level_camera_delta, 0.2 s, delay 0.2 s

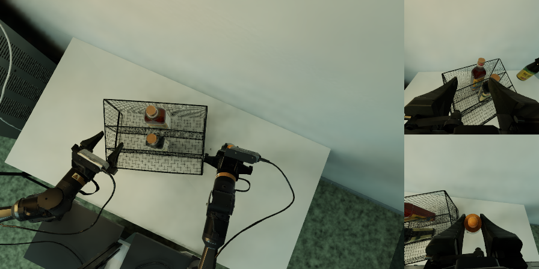R 88 941 91, 18 72 67, 96 1 -27, 30. L -272 898 112, 47 39 79, 87 -5 -49, 61. Camera 1250, 0 99 14, 100 0 0

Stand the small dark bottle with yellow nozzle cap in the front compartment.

R433473474500492499470 L456519518496498508501
